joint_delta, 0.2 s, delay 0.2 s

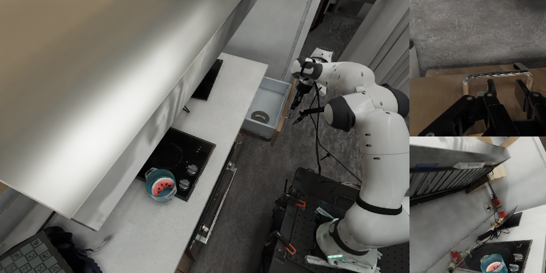R joints -55 55 -16 -71 23 114 -78, 310 -637 127, 6 19 -98, -2 98 19, 30. Camera 410 357 1065, 24 -51 -83, -90 -43 0

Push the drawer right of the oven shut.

R497512500518509494498499
